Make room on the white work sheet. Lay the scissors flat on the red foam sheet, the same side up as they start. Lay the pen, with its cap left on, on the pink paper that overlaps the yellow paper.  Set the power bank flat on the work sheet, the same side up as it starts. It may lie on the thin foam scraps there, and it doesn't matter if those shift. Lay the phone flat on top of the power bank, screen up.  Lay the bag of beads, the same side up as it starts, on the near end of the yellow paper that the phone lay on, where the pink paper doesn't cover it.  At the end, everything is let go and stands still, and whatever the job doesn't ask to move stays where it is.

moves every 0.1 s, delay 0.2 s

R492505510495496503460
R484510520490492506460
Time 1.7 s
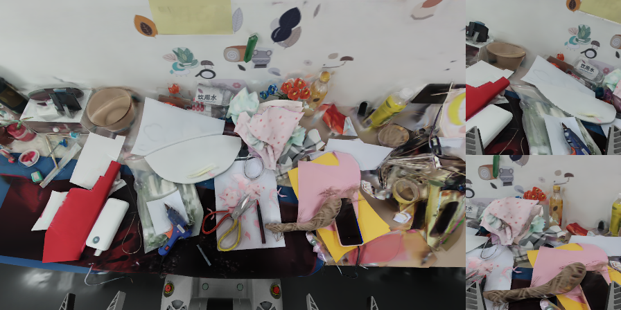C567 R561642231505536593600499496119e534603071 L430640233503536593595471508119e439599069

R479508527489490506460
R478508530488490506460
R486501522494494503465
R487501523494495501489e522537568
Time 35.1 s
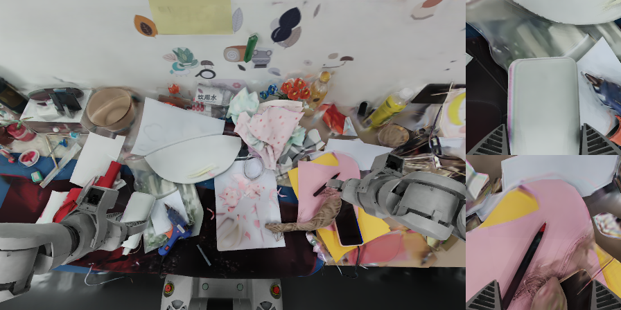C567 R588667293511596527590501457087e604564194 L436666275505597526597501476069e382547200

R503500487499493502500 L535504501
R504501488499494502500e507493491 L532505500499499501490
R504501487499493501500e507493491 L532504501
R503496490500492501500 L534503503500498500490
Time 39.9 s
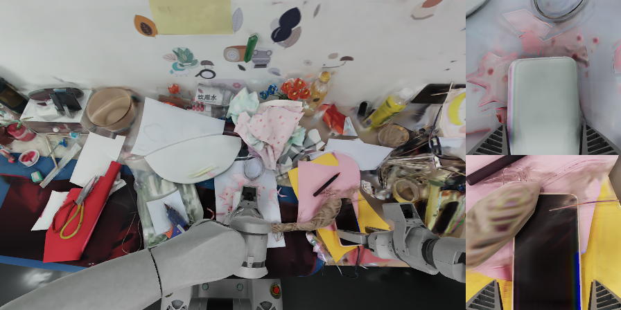C567 R596682266488597522599510509087e614566177 L511682278502597525599501488069e448553222

R502505498
R502505499e498497504
R501507500e498498505
R499501506
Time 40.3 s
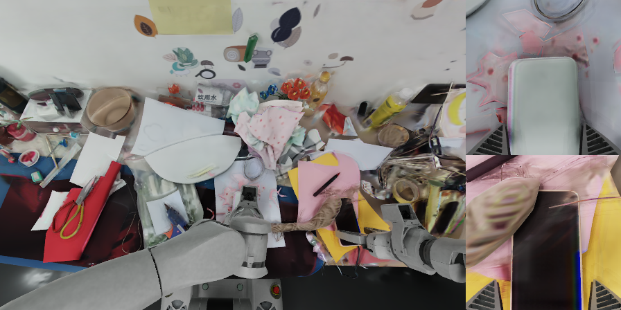C567 R596686264488597520599510508087e614566177 L511682278502597525599501488069e448553221

R499501503
R500502500
R500503500
R500503501
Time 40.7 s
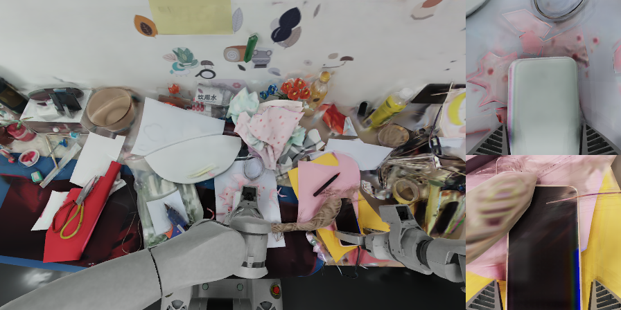C567 R596686266488597521599510509087e613566177 L511682278502597525599501488069e448553221

R500503501
R500503500
R500500500
hold
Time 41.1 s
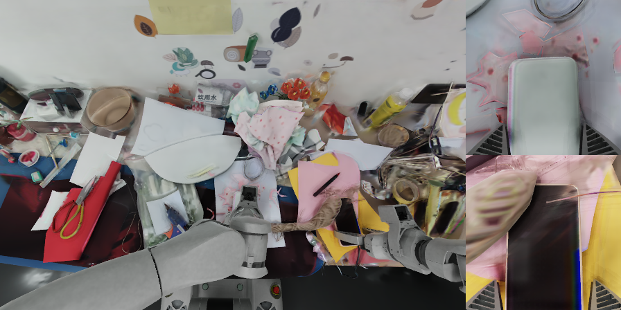C567 R596687266488597521599510509087e613566177 L511682278502597525599501488069e448553221

R500499500
R500498499
R500498499
hold
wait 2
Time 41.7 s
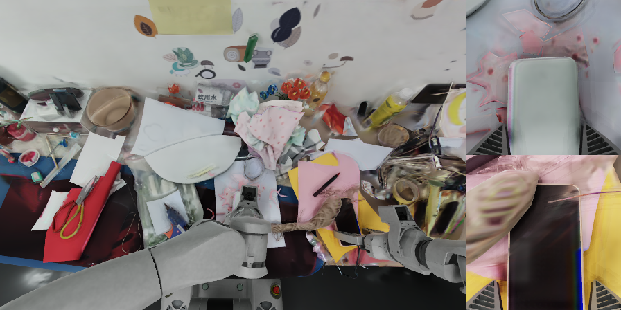C567 R596687266488597521599510509087e614566177 L511682278502597525599501488069e448553221

R501499499500500500473 L500500500500500500521
R501500500500500500473 L500500500500500500521
R500500500500500500488 L500500500500500500515
R500500500500500500489
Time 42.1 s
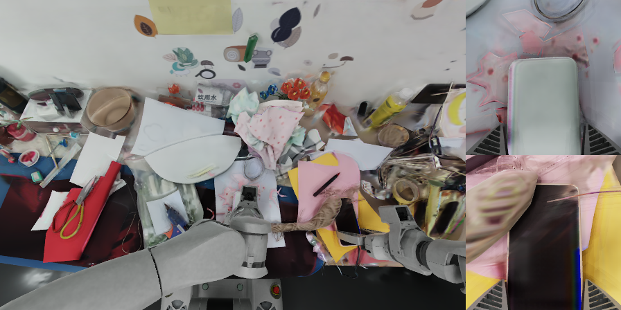C567 R596687265488597521599510508072e614566177 L511682279502597525599501488086e448553221

R500500500500500500489
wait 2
R500496497 L500491500
R501492494500501500490 L500482500
R502491484500504500490 L499477499
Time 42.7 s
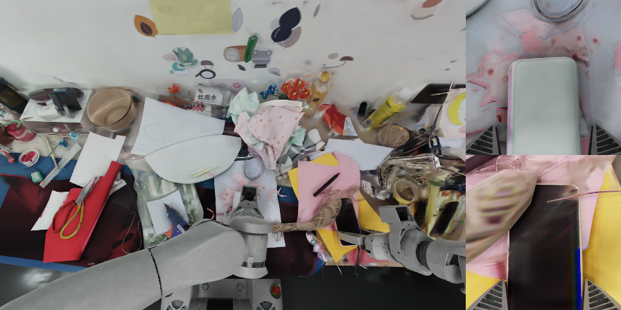C567 R596686265488597521599510509072e614566175 L511682278502597525599501488088e447552221

R502493474500506500490 L497476498
R502487468500507501490 L494477497
R502478469500508501490 L493477496
R500478482500507501490 L494482497
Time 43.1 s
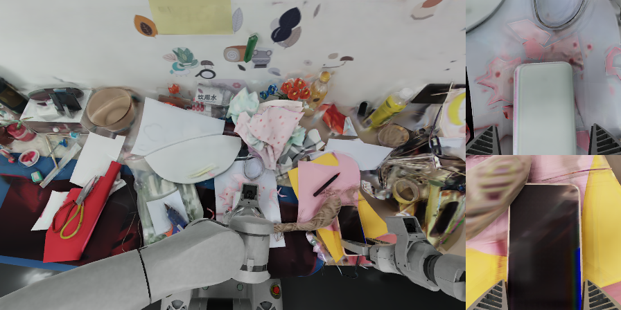C567 R597683257491597521600509503072e616567168 L511674278502597525599501488088e445548221

R498482493500504501490 L496487499
R499486498501503501490 L497491499
R499488499 L498493499
R499483508502502500490 L498494498e502490498
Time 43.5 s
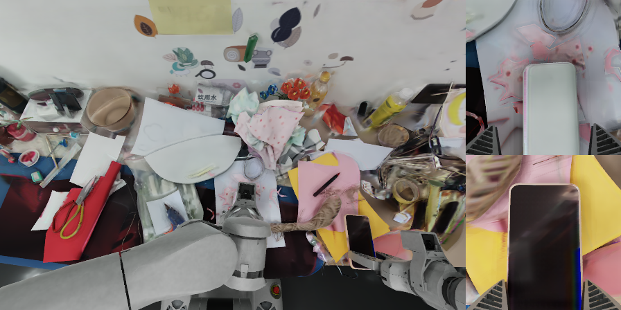C567 R598677249492598521599509495072e618568159 L509669277502597525599501487088e442544221

R498485508 L499495498e503490497
R499493501501501500490 L501493500
R498494499 L500495499
R498489505501502501490 L499496499
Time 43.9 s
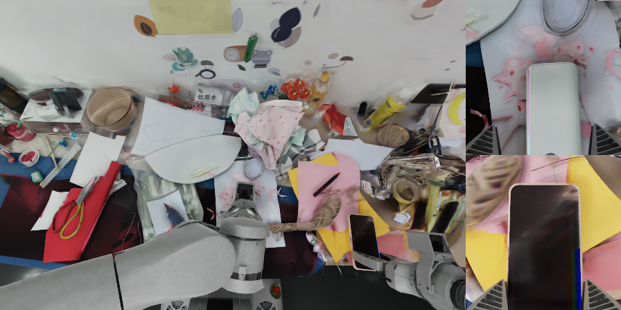C567 R598674248493598521599509493072e618567157 L508667276502597525599501488088e441541220

R499492502 L498496499
R501497499 L499498499
L499499499
hold
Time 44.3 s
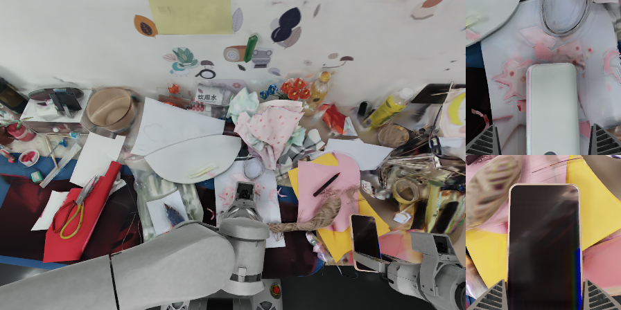C567 R598670249493597522599509492072e618566157 L508666276502597525599501488088e441540220

hold
hold
hold
hold
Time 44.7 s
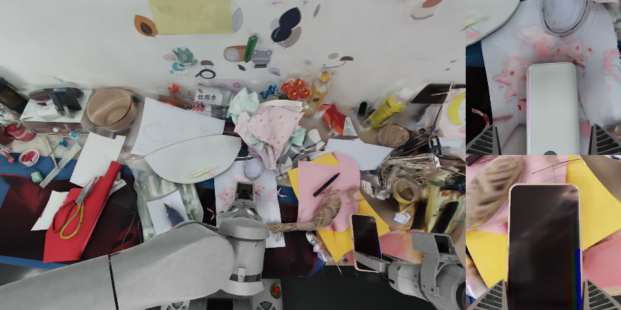C567 R598670249492597522599510492072e618565157 L508666276502597525599501488088e440540220

R485498503 L490498496501500500500
R471495506 L480496493
R468495507500500499490 L478495495
R468496507 L478495496502500500500
R466497507e496477521 L477495495
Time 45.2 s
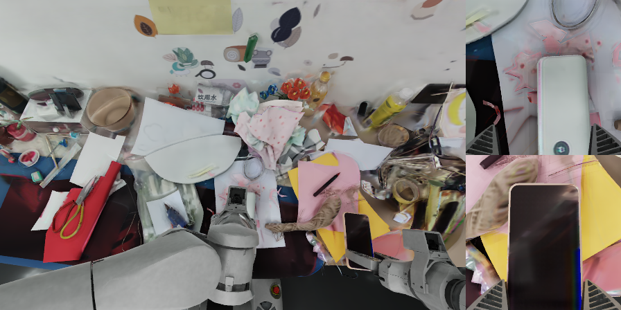C567 R589668251492597522599510491072e618562161 L502665273502597525599501488088e435537220

R468497507500499498490e495477522 L479495495
R468492513 L479495495502500500500
R465496511 L477495494e483485492
R468499507 L479495495e486484491
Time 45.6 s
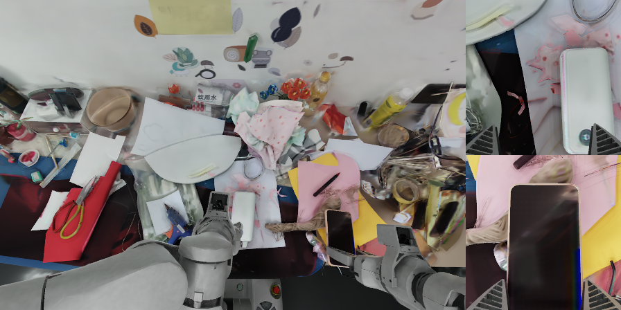C567 R575667254494598521599509490072e616555168 L492663270501596527599502488088e426534218

R467500507500500499490 L481492496502500499500
R465501507 L479494494502500499500
R467501506499499499490 L479495495
R467502506 L479494495502500500500e485488490
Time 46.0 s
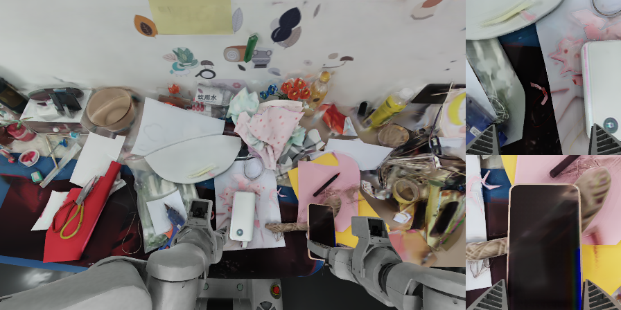C567 R562666257494598521599508490072e613551178 L483662267501596528599502488088e419529215

R465502508500499498490 L478494494e486486489
R467503507 L482492496503501500500
R466503505 L481493496
R465503506 L479495494
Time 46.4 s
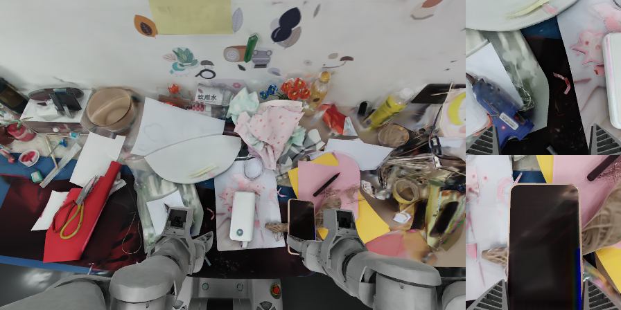C567 R549666260496598520599506490072e606548189 L474660264501595530599503488088e412525211

R467503507500500499490 L480495495502500499500
R467503507 L480494494e487488486
R464503507 L479494494e488486485
R466503506499500499490 L482491498503500500500
